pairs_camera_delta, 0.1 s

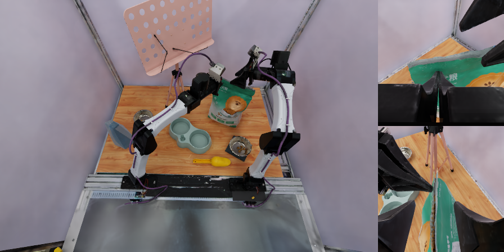R 228 -240 776, -85 -26 46, 48 -75 46, 60. L 167 -224 821, 70 -57 44, 71 60 -36, 0. Camera 941, -1 -51 -86

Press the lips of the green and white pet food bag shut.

R: position x=+0 y=+4 z=+5 rotation rx=+0.4 ry=-0.1 rz=+0.0 grip=-1 | L: position x=-11 y=+6 z=-7 rotation rx=-0.1 ry=-0.4 rz=-0.4 grip=+14
